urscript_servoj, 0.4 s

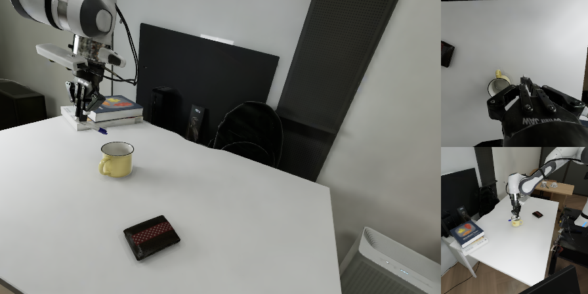R joints 17 30 9 -101 4 124 26, 563 287 180, -16 8 -98, 8 99 7, 14. Camera 89 -287 478, 87 26 -43, 37 -91 20
servoj([0.2889, 0.5180, 0.1532, -1.7609, 0.0741, 2.1674, 0.4582])
rq_move(214)

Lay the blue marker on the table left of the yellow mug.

servoj([0.3555, 0.4716, 0.1618, -2.0068, -0.0770, 2.6260, 0.3420])
rq_move(254)
